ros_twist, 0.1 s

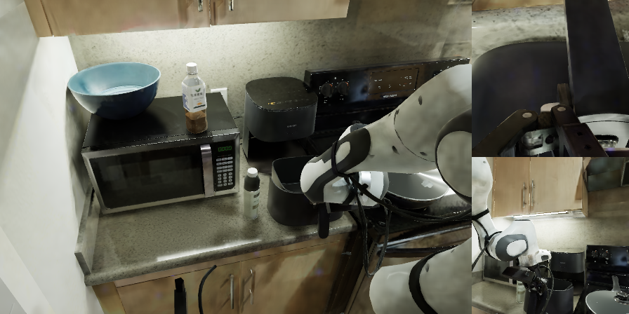R 435 -4 76, 32 -1 -95, 6 100 1, 35. Camera -192 411 770, 79 -18 -59, -22 -97 0

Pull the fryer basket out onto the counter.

twist: {linear: {x: -0.006, y: -0.001, z: -0.025}, angular: {x: 0.02, y: 0.03, z: 0.01}}
gripper: {position: 0.000}
